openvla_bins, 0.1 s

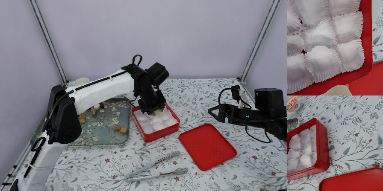R 300 69 680, -50 -5 87, 85 17 50, 92. L 59 68 731, 34 54 77, 89 -45 -8, 32. Camera 667, -3 -75 -66

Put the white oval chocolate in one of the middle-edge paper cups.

128 128 128 128 128 128 255 129 136 134 125 126 131 86
